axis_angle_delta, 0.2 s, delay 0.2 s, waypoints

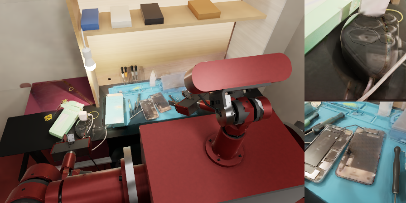R 539 -98 155, 76 47 -45, 51 -86 -2, 92. L 460 425 82, 92 0 -39, 1 -100 2, 92. Camera -185 177 962, 66 -13 -74, -19 -98 0

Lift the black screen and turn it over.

right position: 7.5 1.2 -5.6; rotation: -0.29 0.72 -0.63 20.5
left position: 0.2 0.1 0.2
